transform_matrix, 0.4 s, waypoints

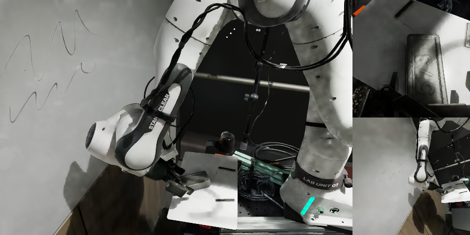R 353 62 84, -65 -37 -66, -54 84 6, 88. Camera 228 593 683, 25 -80 -55, -96 -29 0
matrix: -0.536 -0.542 -0.648 0.353 -0.397 0.839 -0.373 0.062 0.745 0.057 -0.664 0.084; gripper: 0.088

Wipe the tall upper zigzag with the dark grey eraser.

matrix: -0.562 -0.551 -0.617 0.358 -0.390 0.834 -0.389 0.056 0.730 0.022 -0.684 0.076; gripper: 0.044
